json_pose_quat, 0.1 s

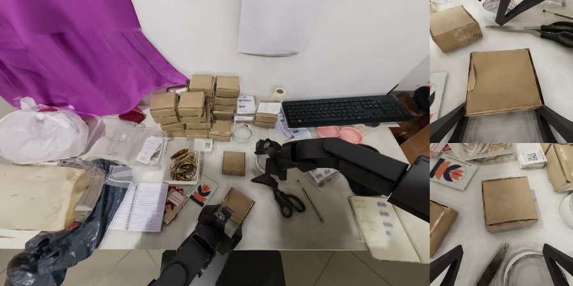R 477 -109 48, 14 65 -75, 98 -22 -1, 98. L 327 -13 18, 62 -53 -58, -65 -76 0, 80. Base. Camera 219 22 624, 52 1 -86, 0 -100 -1
{"right": {"position": [0.477, -0.109, 0.048], "rotation": [0.227, -0.730, -0.583, -0.275], "gripper": 0.098}, "left": {"position": [0.327, -0.013, 0.018], "rotation": [0.158, 0.833, -0.306, 0.432], "gripper": 0.080}, "base": [0.000, 0.000, 0.000]}

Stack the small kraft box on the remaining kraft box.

{"right": {"position": [0.482, -0.109, 0.052], "rotation": [0.225, -0.728, -0.584, -0.279], "gripper": 0.100}, "left": {"rotation": [0.158, 0.833, -0.306, 0.433], "gripper": 0.077}}
